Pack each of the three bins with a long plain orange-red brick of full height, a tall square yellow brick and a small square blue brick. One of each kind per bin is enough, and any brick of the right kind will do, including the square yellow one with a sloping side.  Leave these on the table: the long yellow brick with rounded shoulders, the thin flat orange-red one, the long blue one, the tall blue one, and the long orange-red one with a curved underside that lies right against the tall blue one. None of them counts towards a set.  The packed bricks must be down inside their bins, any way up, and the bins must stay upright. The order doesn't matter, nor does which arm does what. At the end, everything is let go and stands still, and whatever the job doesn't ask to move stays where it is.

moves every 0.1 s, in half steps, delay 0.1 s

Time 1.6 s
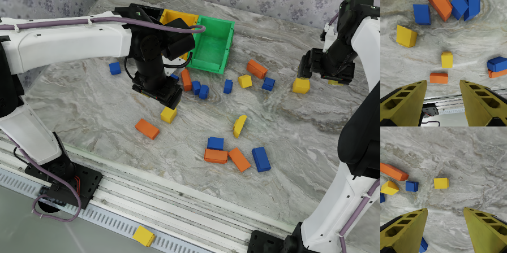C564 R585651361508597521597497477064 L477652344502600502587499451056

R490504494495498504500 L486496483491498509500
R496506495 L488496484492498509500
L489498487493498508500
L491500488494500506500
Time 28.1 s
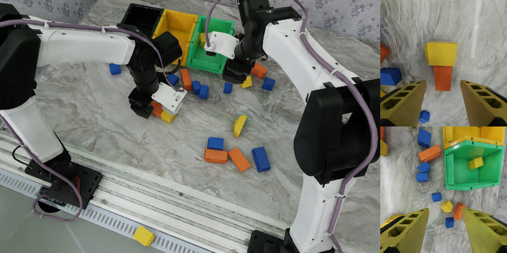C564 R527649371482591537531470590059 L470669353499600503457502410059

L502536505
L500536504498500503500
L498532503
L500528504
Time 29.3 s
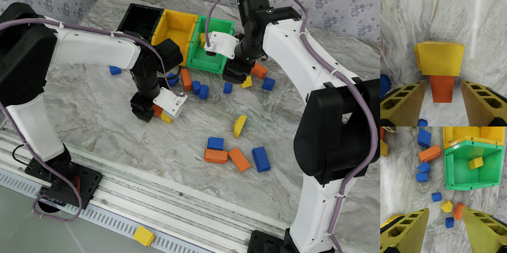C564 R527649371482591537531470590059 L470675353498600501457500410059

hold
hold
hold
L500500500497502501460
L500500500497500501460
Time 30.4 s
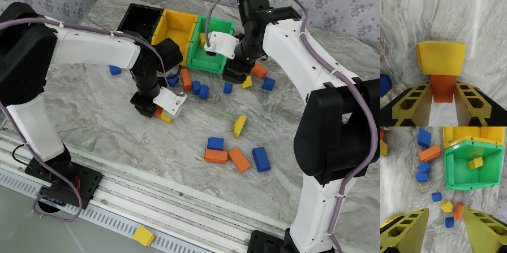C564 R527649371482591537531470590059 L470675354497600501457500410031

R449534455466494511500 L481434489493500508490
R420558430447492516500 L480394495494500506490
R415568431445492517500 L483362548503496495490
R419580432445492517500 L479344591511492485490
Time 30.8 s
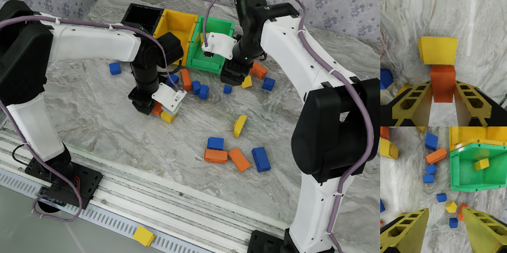C564 R523650368479593529530478593059 L469668354494600498457495410031

R448566446456496512500 L474372637517488478490
R470542463470500508500 L476408654519490474490
R478524478480502507500 L474452653515494474490
R479520484484502507500 L480486654510496474490
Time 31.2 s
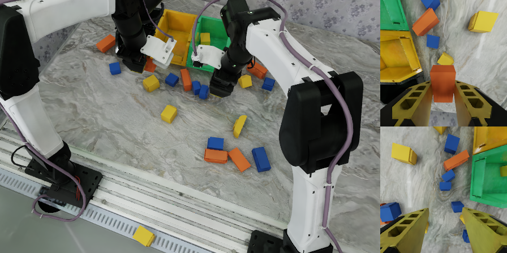C564 R517656363475596515528492596059 L464649379504599510468510406031

R480520487485500506500 L484496656508496473490
R480520487485500506500 L492490665516496468490
R484520488486500504500 L500480667520496465490
R486520488489500503500 L500478663520496465490
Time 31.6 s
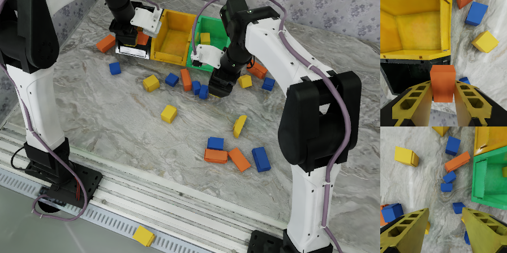C564 R516657362473595513528495596059 L456652405511598513477515404031

R491512491493500501500 L508478624515500469490
R496502495 L513482579509502475490
L519482527503506483490
L523480504501506487490
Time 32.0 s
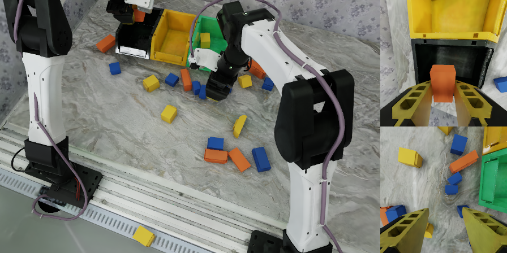C564 R514659360472596508529500596059 L452652426521595521483525405031

L524482498501506489490
L523484497500506491490
L522484498502504492490
L521484500503504490490
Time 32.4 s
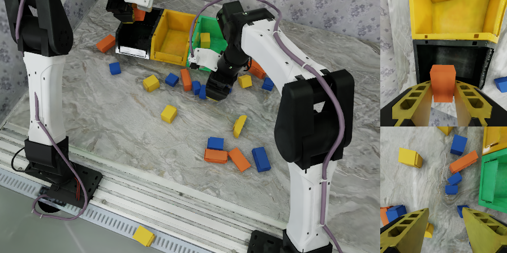C564 R514659361472596508529500596059 L453651426522595521482525405031

L518486501502504492490
L515488502503502495490
L511488504
L508494502
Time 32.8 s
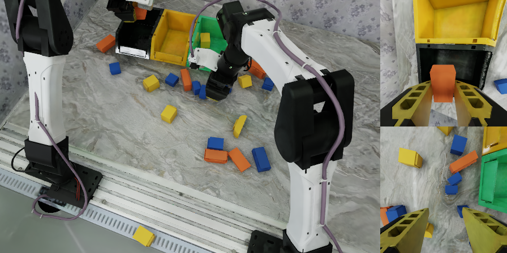C564 R514659361472596508529500596059 L454650426525595520482525405031

L506494501
L503496499
L501496503
L499498502
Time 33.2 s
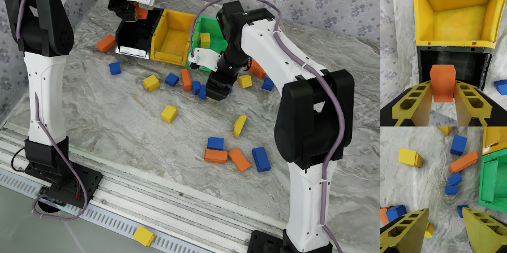C564 R514659361472596508529500596059 L455650426526594521482526405031

hold
R493512512502502501500 L504508509503500499490
R484524525 L508518518505500498490
R473544535503504502500 L516546525506502497490
R465556538 L519570527505502498490
R466556536504504500500 L520588522
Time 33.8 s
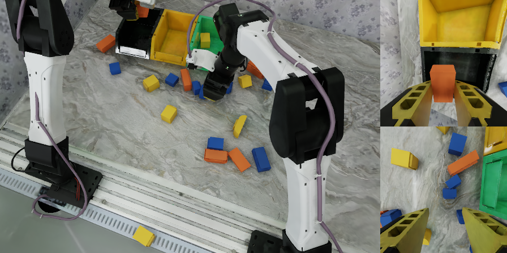C564 R512663363472596507529501596059 L456650428527593524482529406031

R474538529506504501500 L517594514
R485520523508502502500 L510582510
R493508517509502500500 L507566508
R497508514506502501500 L505554507
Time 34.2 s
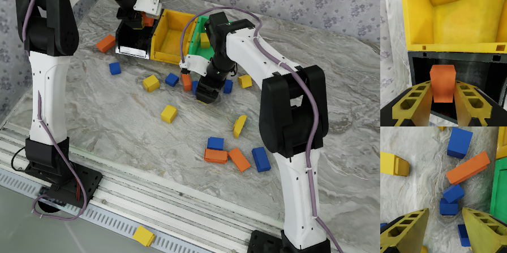C564 R508670365472596507529502596059 L459660429527594523480529406031

R497512510 L504550505497498501490
R497514505 L503552502
R498516503 L501552498495498502490
R497518501 L498550495493496501490
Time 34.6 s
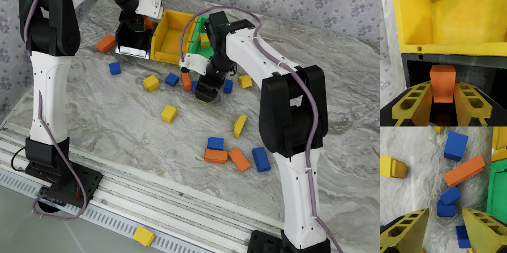C564 R508670366472595509530500596059 L459664430527593523480529407031

R498522499499500497500 L498546492492496502490
R499522497 L499544490492498502490
R500522496 L498542492492498502490
R502516497 L498538492495498502490
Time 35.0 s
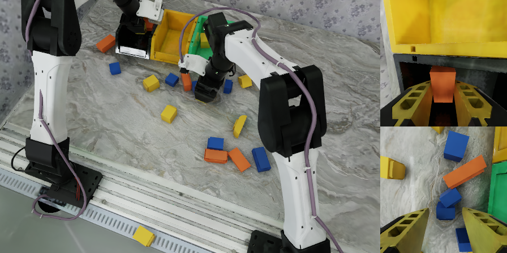C564 R507672367472596508529500596059 L460666430527594523480528406031

R503510499 L497534494495498502490
R503510499 L498534492495498502490
R503510499 L498530495495498502490
R503510499 L498530495495498502490
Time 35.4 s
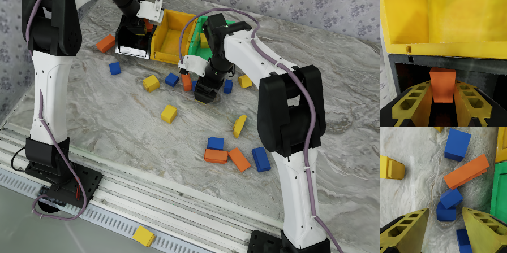C564 R507672367472596508529500596059 L460667430527594522480528406031

R504510497 L498528495
R505508496 L498520495
R504504497 L499510497
hold
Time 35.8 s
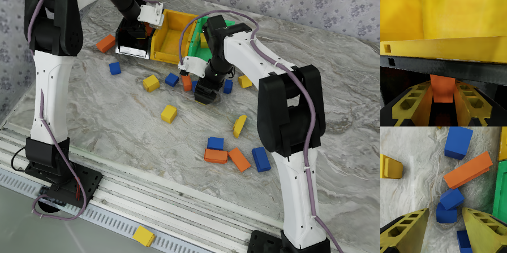C564 R508673366472596508529500596059 L459671429526594520480526405031

hold
hold
hold
R500498500500500500460 L498498499500500500514
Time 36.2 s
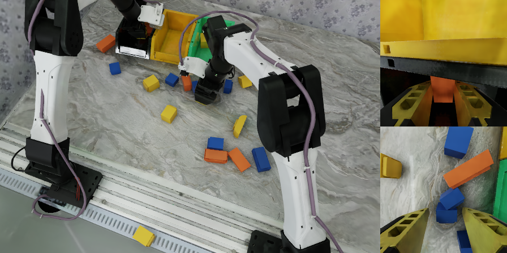C564 R508674366473596508530500595059 L460671429526594520481526405031

R500498500500500500460 L498498499500500500511
R500498500500500500478 L498498499500500500507
R500498500500500500489
R500498500500500500489
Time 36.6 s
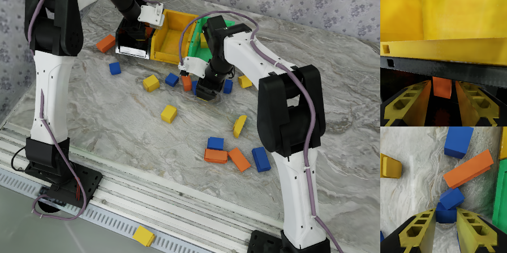C564 R508674366473596508530500595031 L460671429526594520480526405041

R500498500500500500489
R505490491497500501490 L495488493497500501500
R509480484494500499490 L492480486495500502500
R522436480497500498490 L484440480
R536390477499502497490 L479402477
R550326512530512496490 L483376465500490500500
R556264559567520494490 L491356458508480498500
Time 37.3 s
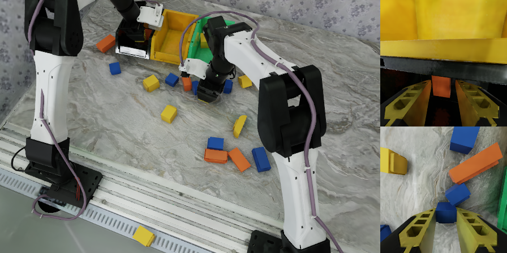C564 R509671363475597505530503595031 L459669426525596515480521404041

R555264623598530493490 L499366412504458497504
R549304658608538492490 L502392370494440499500
R540400678595540487490 L513430342484426505512
R536474685577542481490 L515452343479418509509
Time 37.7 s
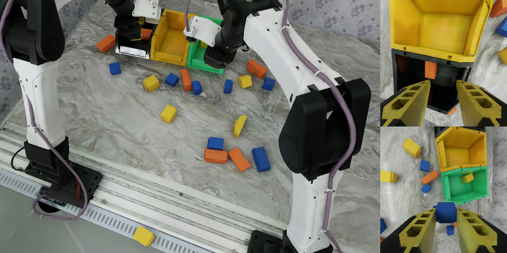C564 R514640378480586546540464585031 L459654410522596516498517401046

R529520686559542476490 L507480348474410518505
R524540686548540476490 L499502346470406525500
R517514645539532483490 L490522359470412529500
R512482596532522488490 L484532374472420530500
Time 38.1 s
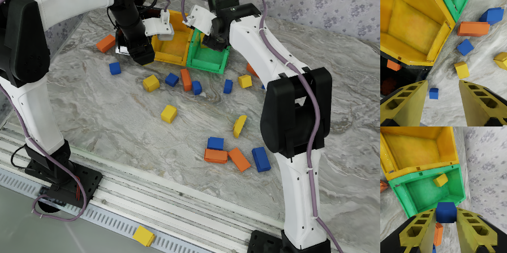C564 R518650403500576565546442567031 L465655384510599507532503405053

R510452552525514493490 L478514421483440522500
R505442535522510498490 L476494461494458515500
R506456522516508500490 L479480488501476510500
R506474515510506499490 L480478495502486508500
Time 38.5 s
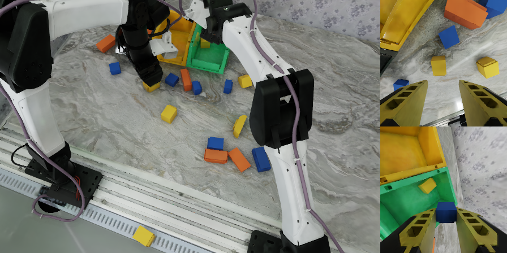C564 R519649410507570571547435559031 L465661371501600496556497417053

R504478514509504500490 L481478494503494506500
R502478513509504500490 L482478495503496506500
R502482513509504500490 L482478495503498506500
R501486510506502501490 L484478496504500505500
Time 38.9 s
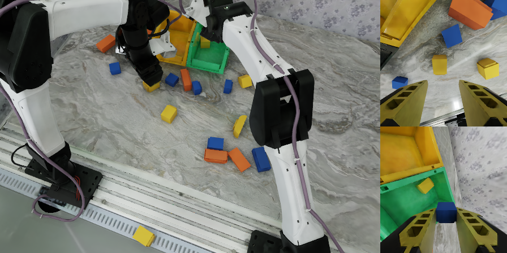C564 R519648411508569572548434558031 L465660371499600496560497420053

R500490509 L490480497
R498492508 L496488500
R497498505
hold
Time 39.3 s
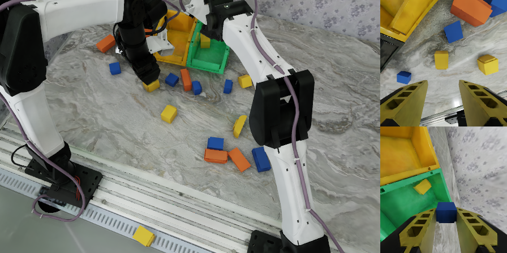C564 R520646412509567574549433556031 L463657370498600498560500420053

hold
hold
hold
hold
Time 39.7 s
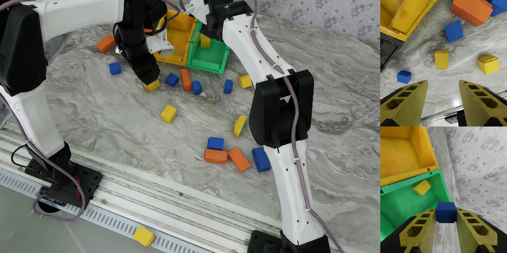C564 R519646412508567574549432555031 L463657370498600498560500420053

R497510505502500501490 L510514510501500498500
R494516510506498501490 L520526522504500497500
R493542512 L526548528
R492564509 L528564532
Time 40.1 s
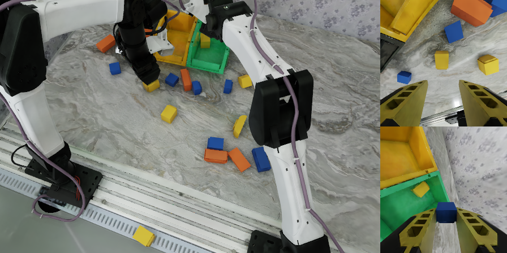C564 R519646413508565576549431554031 L463658371498600499560500420053

R494572506 L528570532
R494560506 L522560526
R496550503497498498490 L514550517
R498542499 L508542511
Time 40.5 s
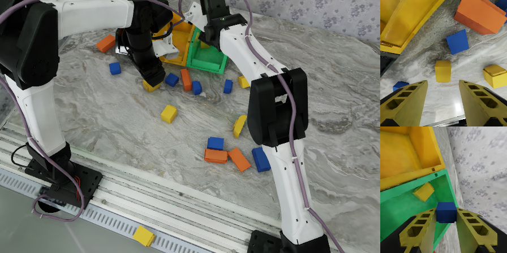C564 R518655415508564576549431553031 L466665374498600499559500420053

R499538497 L505538507500498500500
R500538496 L505536507
R498540495494498499490 L506536506
R501536494492498498490 L503534504
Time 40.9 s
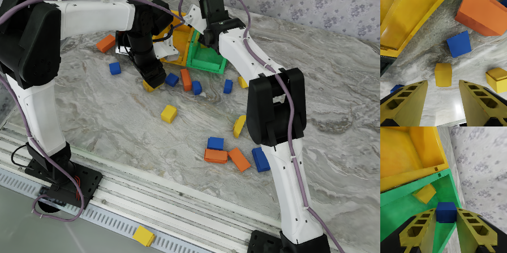C564 R518658416507564577550431553031 L466667374499600500559501420053

R500538491492498498490 L503534504496498503500
R502532492492498498490 L502534501
R502528492494498499490 L502536501
R502526492494498499490 L502530501
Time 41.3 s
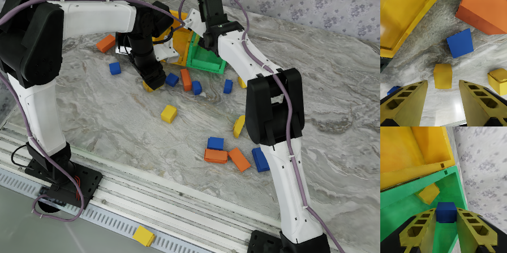C564 R518661415508565576549432554031 L466668374498600499559500420053

R502524492494498499490 L503528504
R500524491494498499490 L504526505
R502522492494498499490 L504524505
R502522492494498499490 L503524504
R502522492494498499490 L503524504
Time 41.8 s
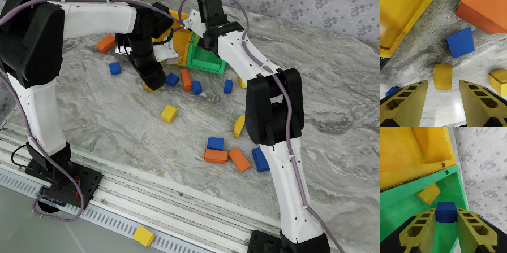C564 R518662415508565575549432554031 L466669374498600499559500420053

R500520491 L503522504
R499518493 L502514501
R500512496 L502506501
R499506497
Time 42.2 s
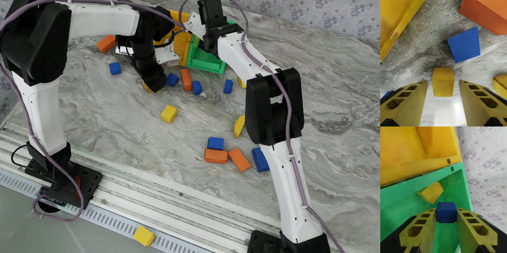C564 R518664415508566574549432555031 L466672374498600498560500420053

hold
hold
hold
hold
R500498500500498500514 L498500499497500501465
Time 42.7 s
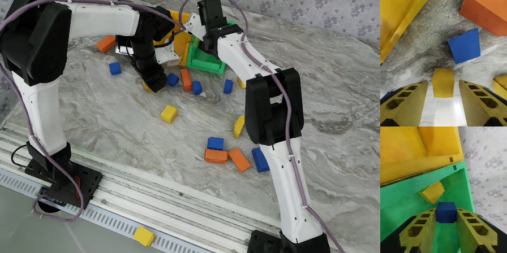C564 R518664415508567574549432555031 L466672374498600499560500420053

R500498500500498500511 L500500500497500501465
R500498500500498500507 L501500498497500501482
R500496500 L500498500497500501488
R500494500 L500498500497500501488
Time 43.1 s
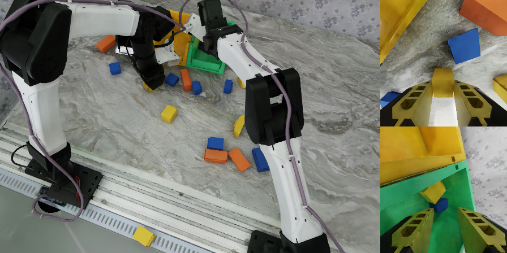C564 R518665414508567574549433556041 L466672374498600499560500420031

R500494500 L500498500497500501489
R499478502 L493488492496500503490
R500466500 L487476486493500505490
R502424497 L482434487493504505490
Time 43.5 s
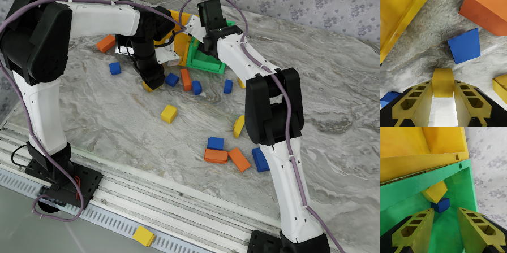C564 R518666414508568573548433557041 L466672374497600498560500420031

R504384493 L481392494493508505490
R496360475500506509500 L479360546500532491490
R486346460499512518500 L473342588506558481490
R463376410484532541500 L460370636517584470490
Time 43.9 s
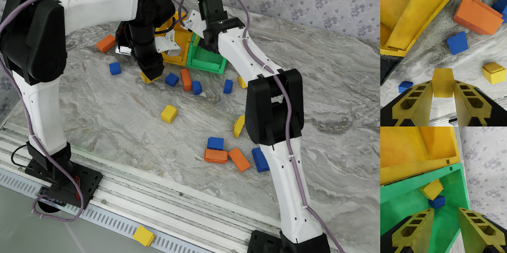C564 R519660413508570571548435558041 L466659378497600497554499416031

R437404371472550562500 L460416657520604468490
R415446337462566575489 L462482646518616476490
R407486319453576579489 L470516635519620479490
R419534322447580574494 L484516590517598482490
